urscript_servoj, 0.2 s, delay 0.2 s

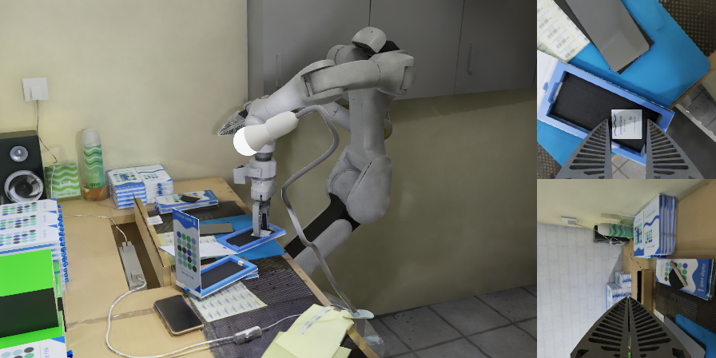R joints -127 12 9 -167 96 -14 -56, 434 -253 268, 92 0 -38, -38 0 -92, 0. L joints -15 28 122 -104 -141 47 42, 394 62 23, 2 -1 -100, -68 -74 -1, 58. Camera 972 1679 820, -33 -88 -34, -94 35 0
servoj([-2.2184, 0.2104, 0.1564, -2.9127, 1.6773, -0.2459, -0.9832]) # right
rq_move(255) # right
servoj([-0.2538, 0.4960, 2.1368, -1.8189, -2.4626, 0.8282, 0.7412]) # left
rq_move(131) # left

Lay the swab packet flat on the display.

servoj([-0.2446, 0.4926, 2.1385, -1.8082, -2.4566, 0.8247, 0.7375]) # left
